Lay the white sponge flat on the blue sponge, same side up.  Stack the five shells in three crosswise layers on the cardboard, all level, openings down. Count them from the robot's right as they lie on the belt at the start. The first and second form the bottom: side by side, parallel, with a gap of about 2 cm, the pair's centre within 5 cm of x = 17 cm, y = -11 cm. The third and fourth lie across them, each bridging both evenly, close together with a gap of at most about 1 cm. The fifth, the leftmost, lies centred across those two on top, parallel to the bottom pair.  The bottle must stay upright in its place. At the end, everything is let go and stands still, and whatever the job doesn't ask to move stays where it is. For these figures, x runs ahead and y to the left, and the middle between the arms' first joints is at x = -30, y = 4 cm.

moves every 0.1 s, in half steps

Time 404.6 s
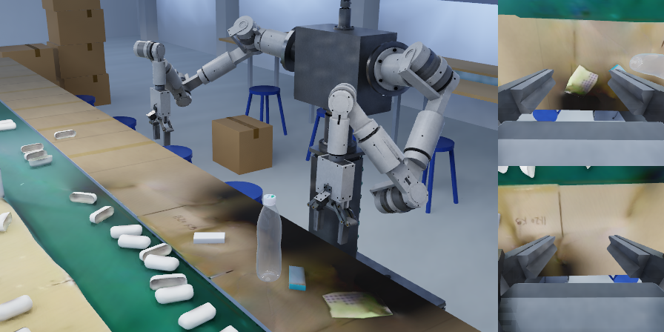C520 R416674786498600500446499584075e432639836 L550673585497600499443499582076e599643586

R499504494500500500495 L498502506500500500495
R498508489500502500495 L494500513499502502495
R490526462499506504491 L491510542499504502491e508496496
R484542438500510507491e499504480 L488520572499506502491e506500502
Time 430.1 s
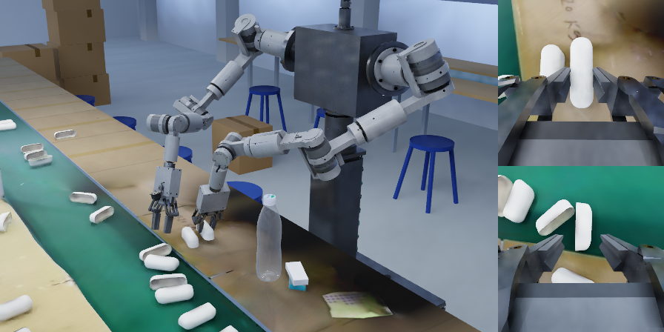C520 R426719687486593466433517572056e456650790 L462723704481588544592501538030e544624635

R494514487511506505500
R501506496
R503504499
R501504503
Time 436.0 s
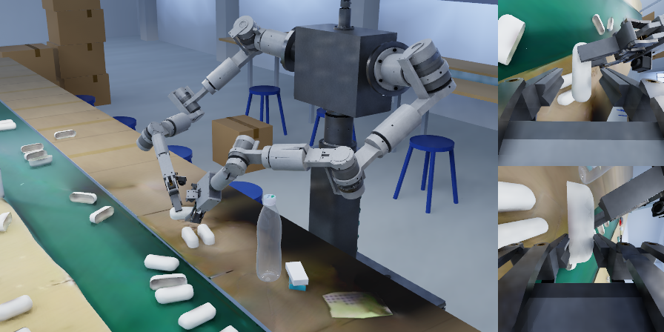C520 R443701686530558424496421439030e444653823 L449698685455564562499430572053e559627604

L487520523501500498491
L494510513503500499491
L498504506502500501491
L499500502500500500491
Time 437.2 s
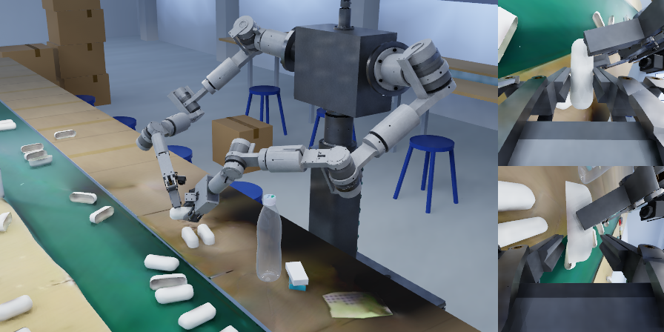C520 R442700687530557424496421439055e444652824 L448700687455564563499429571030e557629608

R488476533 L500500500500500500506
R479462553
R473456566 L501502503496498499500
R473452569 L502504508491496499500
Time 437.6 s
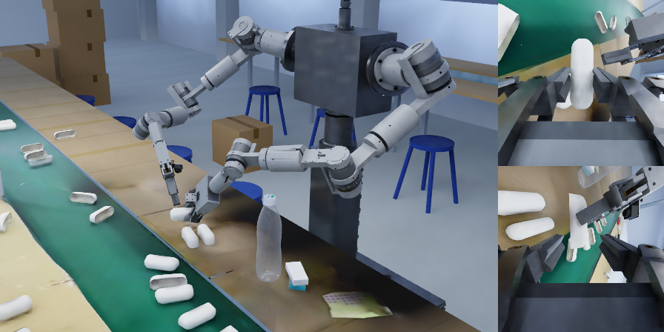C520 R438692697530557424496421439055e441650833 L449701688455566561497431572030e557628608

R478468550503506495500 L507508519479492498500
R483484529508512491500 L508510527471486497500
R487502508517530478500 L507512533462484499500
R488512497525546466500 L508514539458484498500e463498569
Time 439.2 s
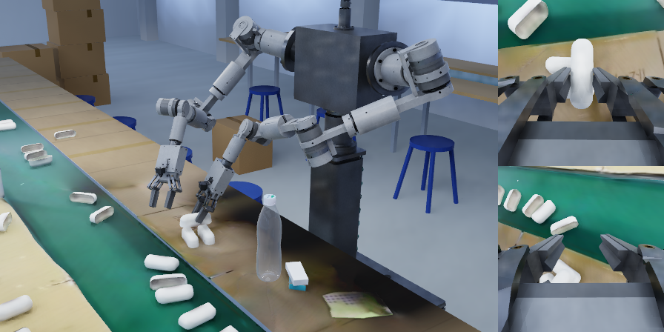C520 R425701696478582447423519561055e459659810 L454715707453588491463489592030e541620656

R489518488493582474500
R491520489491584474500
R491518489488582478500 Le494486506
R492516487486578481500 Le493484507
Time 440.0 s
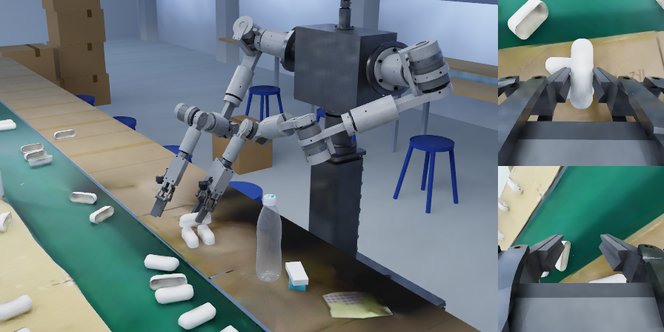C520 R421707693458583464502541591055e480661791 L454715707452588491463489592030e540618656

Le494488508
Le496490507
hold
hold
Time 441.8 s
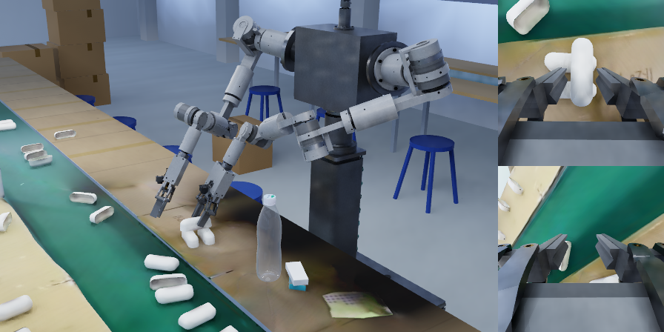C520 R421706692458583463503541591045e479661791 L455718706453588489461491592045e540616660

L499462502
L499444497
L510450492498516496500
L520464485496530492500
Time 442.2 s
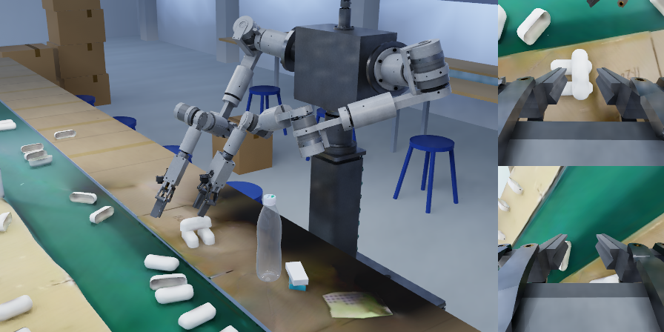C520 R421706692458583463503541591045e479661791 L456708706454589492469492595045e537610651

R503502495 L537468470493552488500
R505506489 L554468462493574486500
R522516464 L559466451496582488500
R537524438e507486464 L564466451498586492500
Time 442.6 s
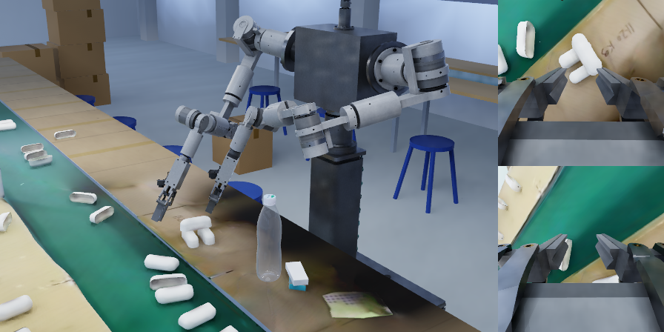C520 R424709688458583464504541591045e480659788 L469701699464592512526497596045e537602625

R552532412e511476445 L568464449502590497500
R557538401 L568464452504590501500
R554532409 L568466452507588507500e556490388
R547526423499500502500 L565468457511582509500e559506405
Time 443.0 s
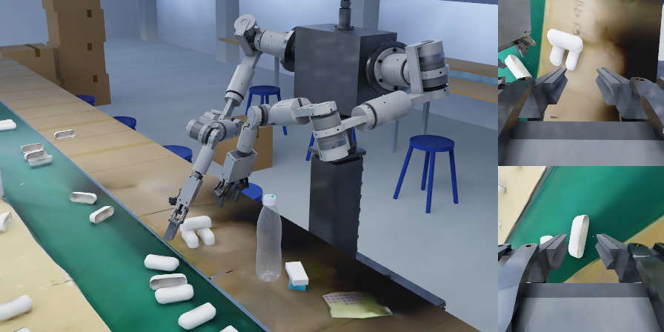C520 R435717669458583464504541591045e483653776 L483693690478590536583498556045e546596600

R525512459 L542484470507548504500
R509502482e482490491 L541482472509546508500
R504502493e475494498 L531484482508540510500
R500502493 L538484472511544509500
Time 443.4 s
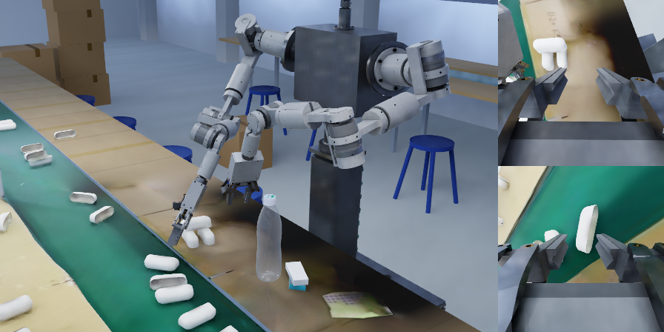C520 R438718665458583464503542591045e483650772 L491689684486587548597502523045e555597589

R501502496 L533486483509540508500
L539480473514544512500e542532466
L557472466520568523500e553544464
L550482469519552518500
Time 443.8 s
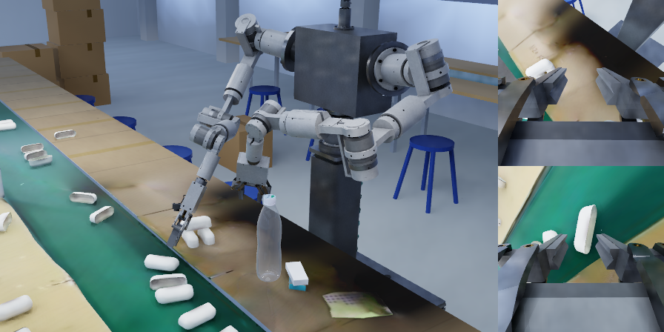C520 R438719665458583464504541591045e482650772 L501684678497580560597516483045e563602583

Re482498502 L534486482514534512500
Re479498503 L517492492507518507500
L504498501
hold
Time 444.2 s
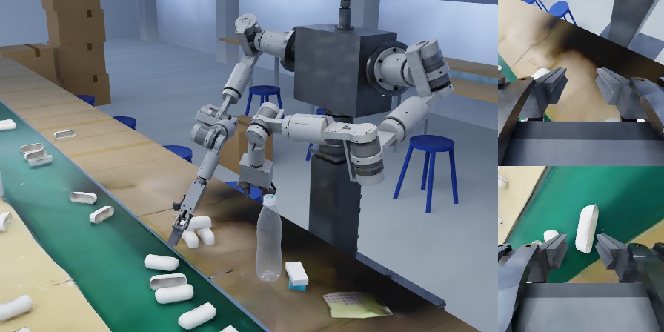C520 R438718664458583464503542591045e480650772 L505683676501577564594521473045e566605581

hold
hold
hold
hold
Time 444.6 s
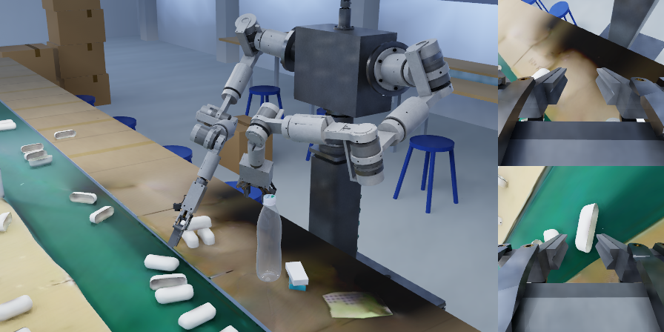C520 R438719664458583463503542591045e480649772 L505683676501577564594521473045e567605581

hold
hold
R499504497
R498508496503500499500
R492528487507500500500
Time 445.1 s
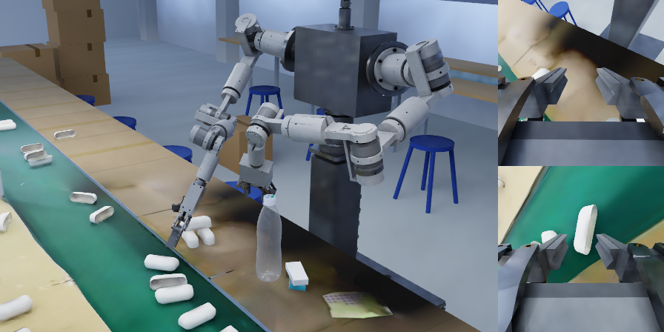C520 R437721664458584465504540592045e480648770 L505683676501577564594521473045e566605581

R486544478510500499500
R488548475
R488548478
R493532486
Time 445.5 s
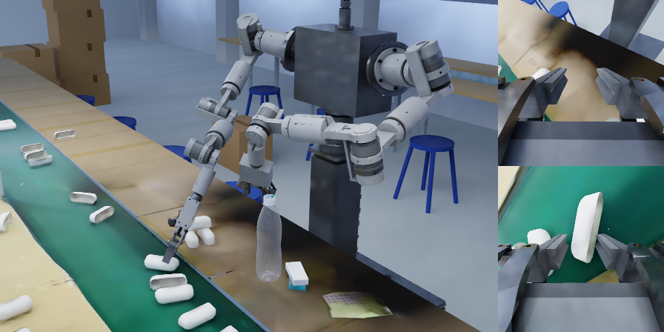C520 R435730660458585468504536593045e480640762 L505683676501577564594521473045e566605581

R496514492502498501500
R497506501506492506500
R501504510512484511500
R499504519521474519500
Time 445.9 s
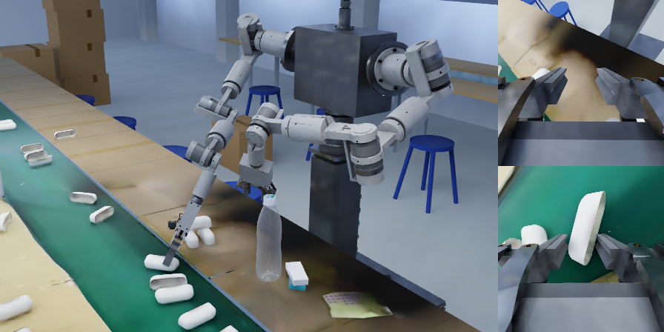C520 R434732660457585469496532595045e481638760 L505683676501577564594521473045e566605581

R499506526528466523500
R499506526530464520500
R498506528528466516500
R493504524523470506500
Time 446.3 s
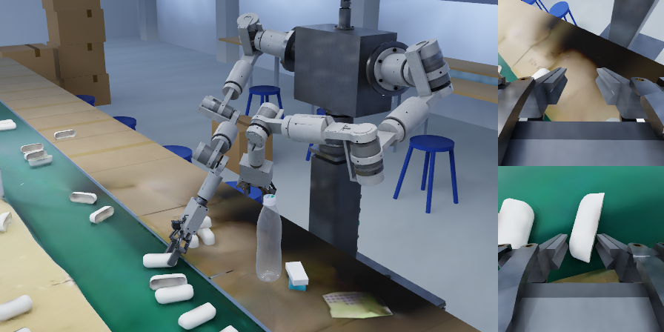C520 R435733666452584475465507593045e482640761 L505683676501577564594521473045e566605581

R490504522517476497500
R487504520512482493500
R487504515508484491500
R489502512507488493500
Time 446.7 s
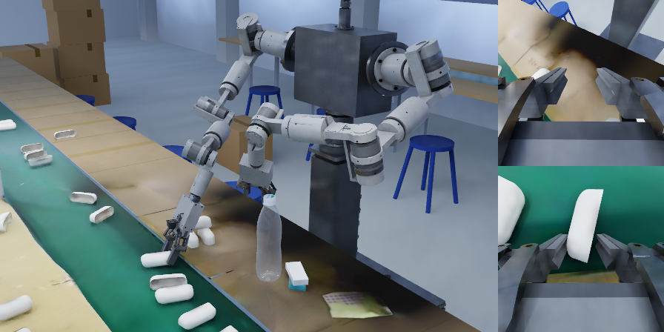C520 R433734669458588476452501588045e478642764 L505683676501577564594521473045e566605581

R493500507503494495500
R498500503501498498495
R500500500500500500495
R500500500500500500491
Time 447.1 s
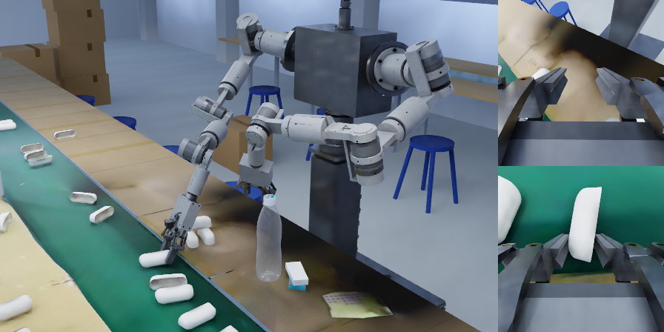C520 R431734670460589477450500587039e476642764 L505683676501577564594521473045e566605581

R500500500500500500491
R500500500500500500491
R500500500500500500491
R500490500500500500491
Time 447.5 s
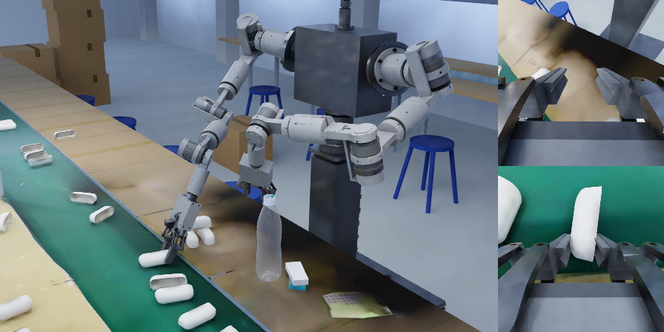C520 R431734670460589477450501587032e476642764 L505683676501577564594521473045e566605581

R500480500500500500491
R500454500500498500491
R499430502500498500506
R502440508496496495500
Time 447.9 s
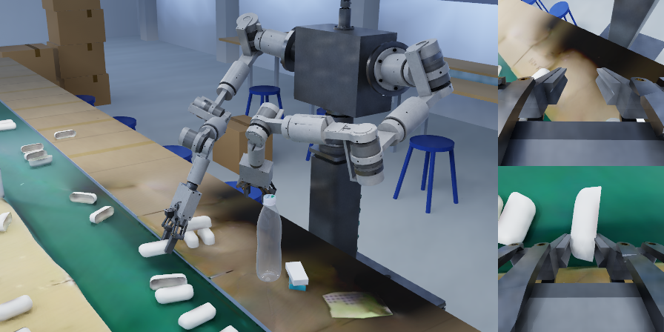C520 R432723670461589475448501586030e473644768 L505683676501577564594521473045e566605581

R504456512493492493500
R508470527486486486500
R514472533478478478500
R509478547476476474500 L494500501
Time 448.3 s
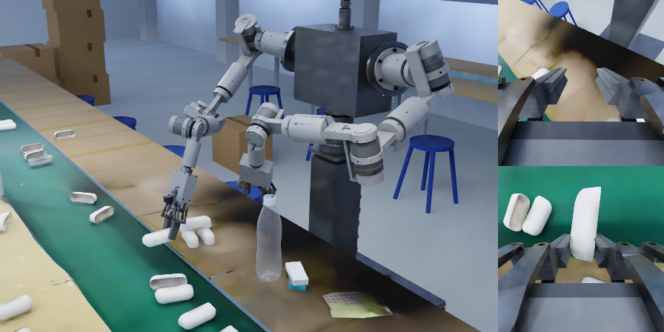C520 R434716674474589463440515578030e467651780 L505683676501577564594521473045e566605581

R512474544473474475500 L486500503499500504500
R512470547472474474500 L454500510497502515511
R515468546471474476500 L427502516496502524511
R516468544471474476500 L398502523494502534509
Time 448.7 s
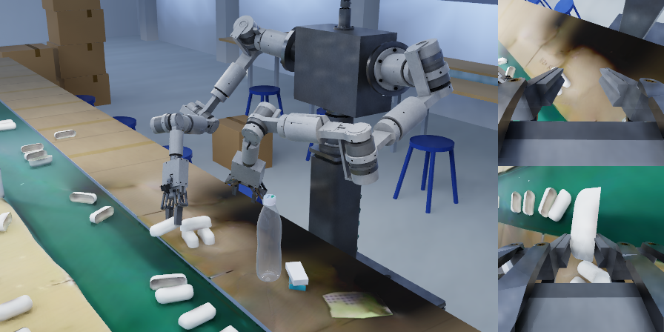C520 R438710683500582442430541558030e460658803 L496683679494577563591530472053e564605583

R514468543471474476500 L378504527492504540500
R513466542469474474500 L372502530489504541500e463520548
R514468543469476474500 L375504529488502540500e465524551
R513466542470478477500 L376502530486502539500
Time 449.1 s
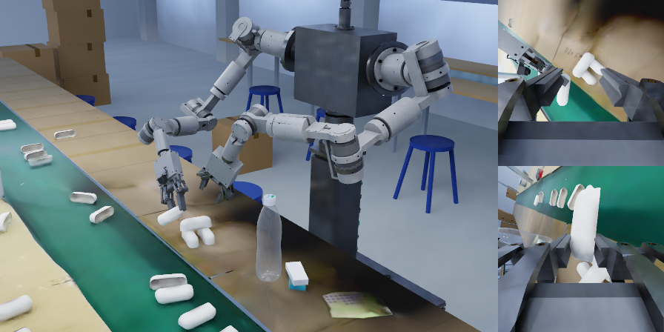C520 R442702693529562427430566528031e457660818 L465684685469576556576556466055e556608593

R514468541471478478500 L382502529484502538500
R512474529478484483500 L411502522488502528500
R507482519485490487500 L438500516492502519500
R505490511492494494500 L470502509496502509500
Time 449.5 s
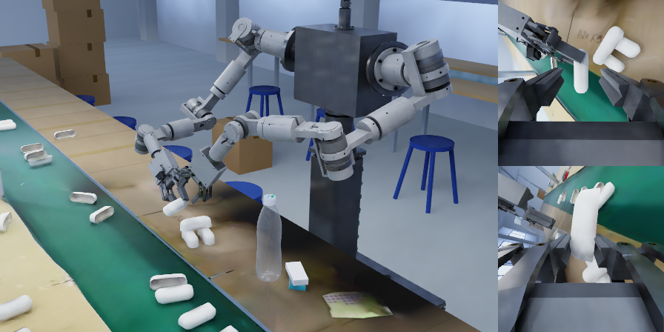C520 R444698699543547423436576510031e456659821 L448684688456574551564566460055e550609602

R501496503 L490500501
hold
hold
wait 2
L499502497503502502500
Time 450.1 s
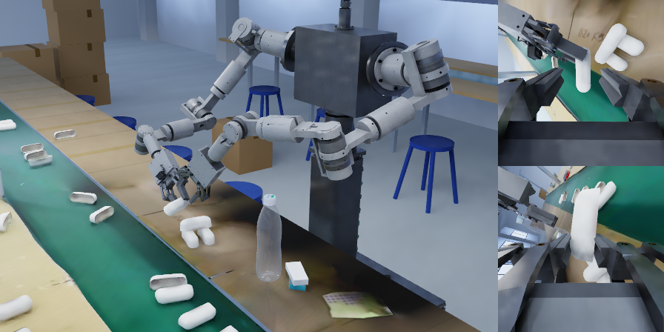C520 R444697699544547423436576509031e456659821 L448684689455573552563567460055e550610602

L499506494506504502500
L496514492512504501500
L492520487516506501500
L487530506512504501500
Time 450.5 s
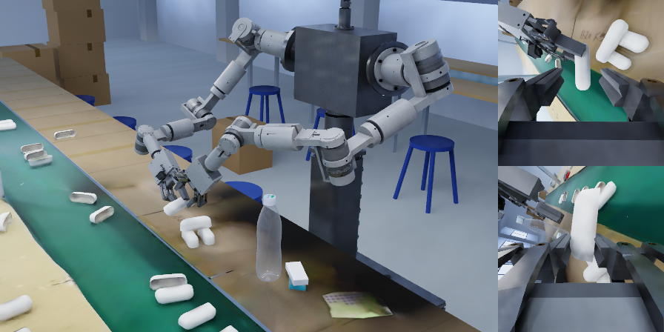C520 R444697699544547423436576509031e456659821 L446687686456568558559571462055e551615604

L482536527
L482536538501500498495
L479536534501500498495
L486522524500500500495
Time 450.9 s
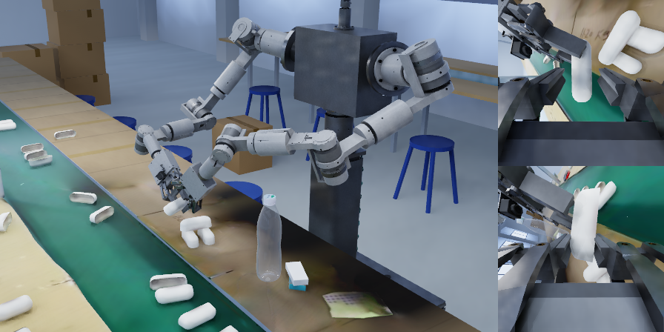C520 R444697699544547423436576509031e456659821 L442694693457568560560571463050e548619612

L494512513500500500491
L498504503500500500491
L500502500501500498491
L500500500500500500491
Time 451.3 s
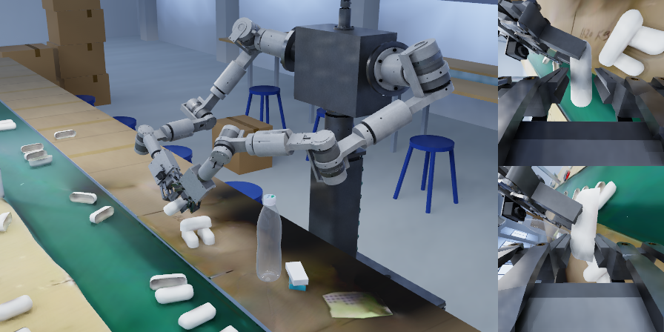C520 R444697699544547423436576509031e456659821 L441696693457568560560571462039e548619614

L500500500500500500491
L500500500500500500491
L499500502500500500491
R500500500498500499526 L500500500500500500495
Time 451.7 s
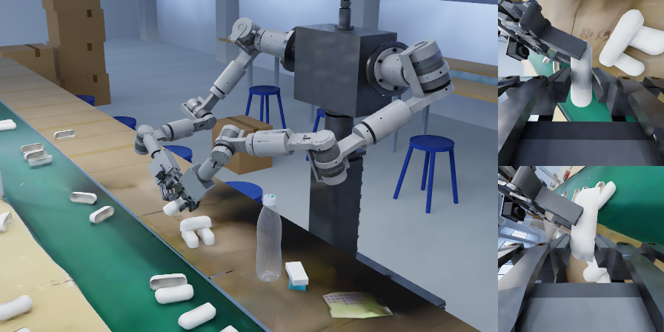C520 R444697699544547423436576510030e456659821 L441695694457568560560571463030e548619615

R500502500498500499526 L500500500500500500491
R494496508500500500520 L500502500500500500495
R491490518 L500500500500500500495
R480476537 L500500500500500500495
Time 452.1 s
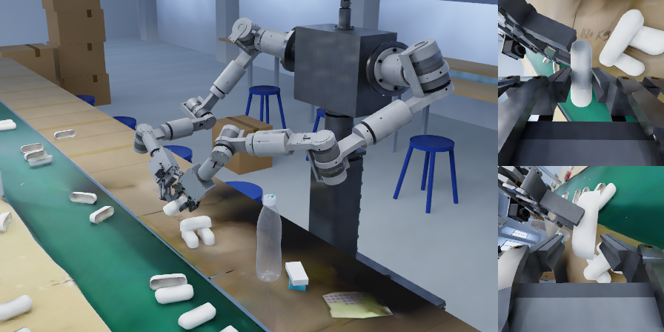C520 R442695702544546423436576509055e456659823 L441695694457568560560571463029e548619614

R470466555 L500500500500500500506
R472472549497494512500 L502500501503492495500
R482482538493490524500 L504502501505486489500
R488488535486480546500 L509506501510468478500
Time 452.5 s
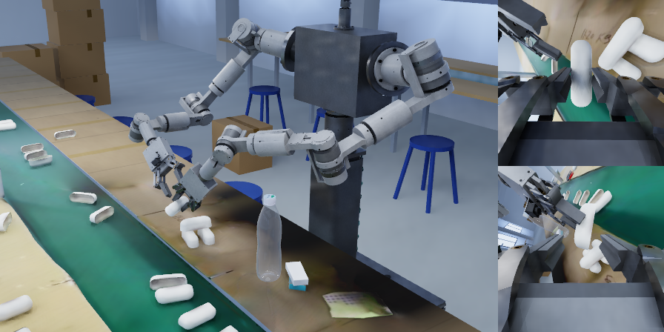C520 R438690711542549424425566501055e452657830 L442696694456569558569567472029e548619614

R491492535481470564500 L513508502515452467500
R490492537483464573500 L516508501515448464500
R496496524491478542500 L510506499510464478500e503502495
R496496524491476542500 L512506501511458476500e507512500
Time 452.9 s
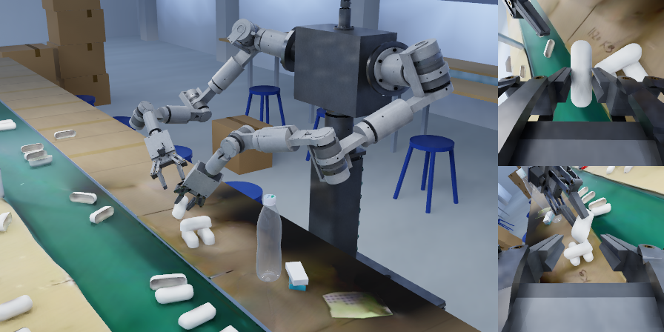C520 R436688717536557426407529477055e451656838 L444697694453573550586550507029e548616611

R492492533487462566500 L519512501519440465500
R494496523494476542500 L511506502512460479500
R492494523494474542500 L512506501513456477500
R495492533491458564500 L518510502522432467500
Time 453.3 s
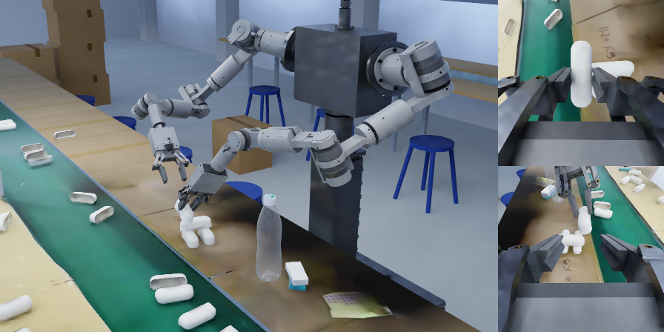C520 R435686723529565430412489453055e448653844 L448699694452578540583526549029e549619613

R490490539493452572500 L523512506522428467500
R490490539495448572500 L521512504524426471500
R490490539498448568500 L520512506525424473500e515554546
R490490532499458555500 L522512507524422475500e516558554
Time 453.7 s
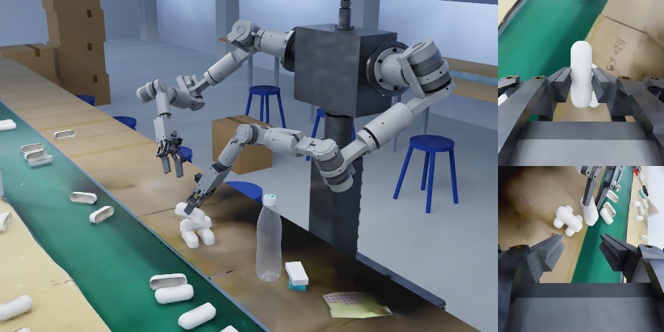C520 R434684731517575436452450428055e443647851 L452702694450583526543497590029e551628620

R493492524501466542500 L523512508526420476500
R496496514500480524500 L522512507527420482500
R498500506499492509500 L521514504524422485500
L520524506522434488500
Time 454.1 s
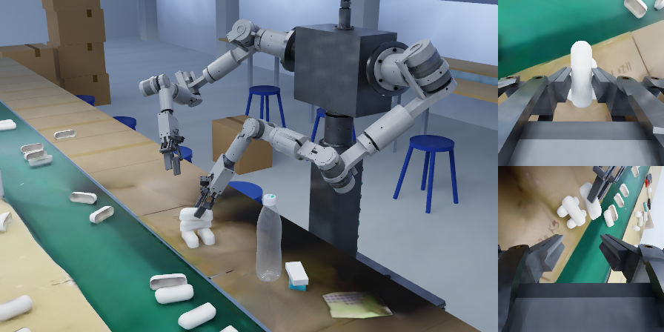C520 R433683733513577438470443423055e441645854 L456704696450585513484476596029e554637632

L517530507518444491500
L511532505511466495500
L506528506506486499500e501500506
L503518502e492490490
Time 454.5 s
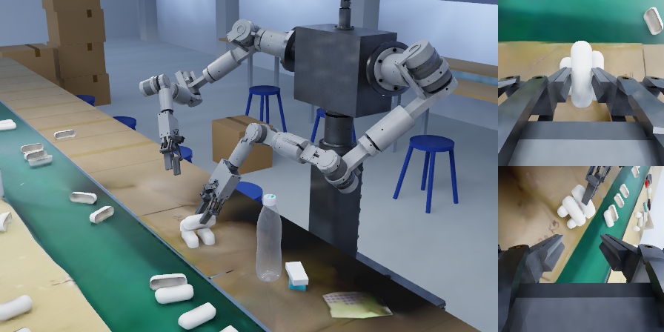C520 R433683733513577438470443423055e441644854 L459710697450586508462470587029e556641638

L499508497
hold
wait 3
L500502500
L498504499
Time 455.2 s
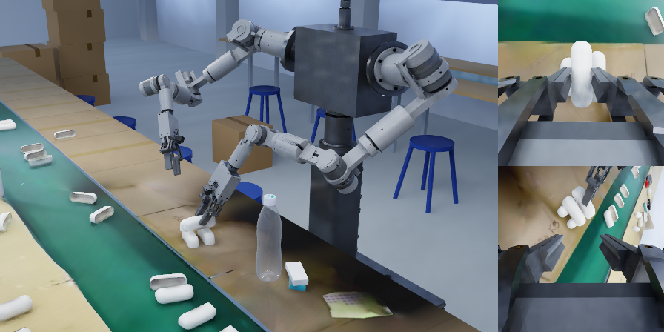C520 R433683733513577438471443423055e441645854 L458711696450586508462470587029e556640637

L498510499499500502500
L499516497
L498518499e493490493
L498518499e489486491
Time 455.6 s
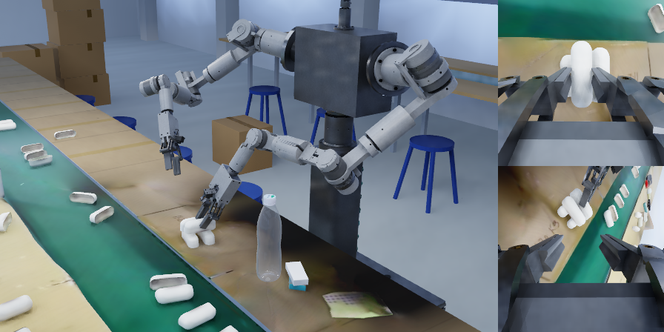C520 R433683733513577438471443423055e441645854 L458715697450586508462470587029e556640636

L498510496
L498506499
L500502500500500500514
L500502500498500499508
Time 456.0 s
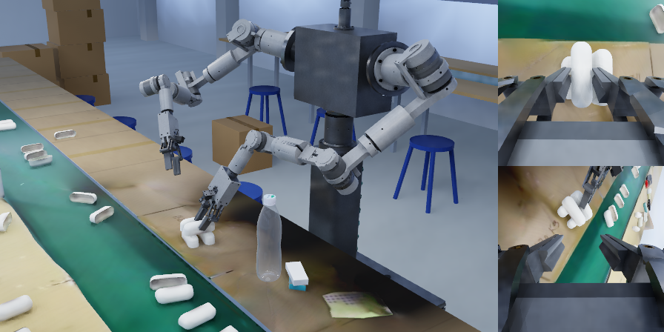C520 R433683733513577438471443423055e441645854 L458716696450586507462470588035e555639635

L500492500498500499505e488484492
L500482500e486480486
L498460499
L499448497
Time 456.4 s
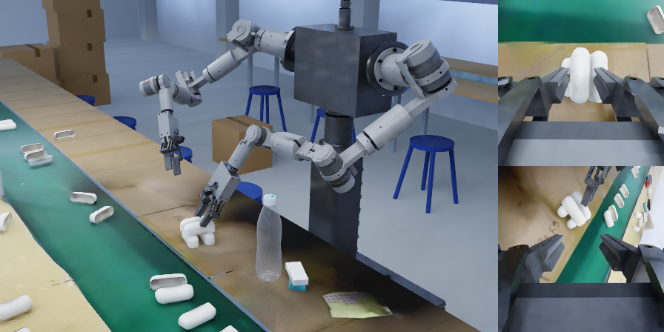C520 R433683733513577438471443423055e441645854 L458710696450586507462471588038e552636634

L496462488497502501500
L493482474
L487506441489506498518
L483522411483510496518e492474461
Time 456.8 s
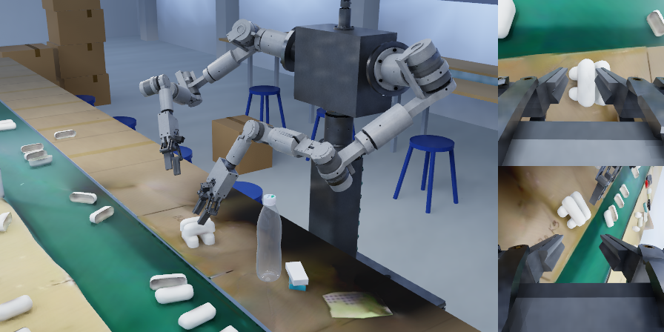C520 R433683733513577438471443423055e441645854 L456708688451587504465476591047e551632629

L476530388480512494514e494472455
L473532376478514493500
L473532376480514494500
L474534374480514494500
